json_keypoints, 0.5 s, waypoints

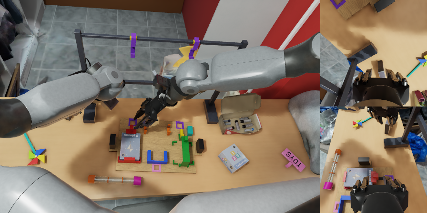R 447 143 89, -1 51 -86, 99 -11 -8, 44. L 524 360 92, 27 38 -88, -79 62 2, 44. Camera 15 232 873, 53 -20 -83, -16 -98 14
{"right": {"points": [448.7, 81.8, 192.2, 415.3, 146.5, 91.6, 479.2, 139.4, 86.5]}, "left": {"points": [490.9, 313.7, 198.2, 498.6, 379.5, 93.1, 549.1, 339.7, 91.6]}}

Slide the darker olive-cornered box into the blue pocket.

{"right": {"points": [448.8, 81.7, 192.2, 415.4, 146.4, 91.5, 479.4, 139.3, 86.4]}, "left": {"points": [513.6, 339.4, 198.5, 511.3, 407.2, 94.5, 568.8, 379.3, 94.7]}}
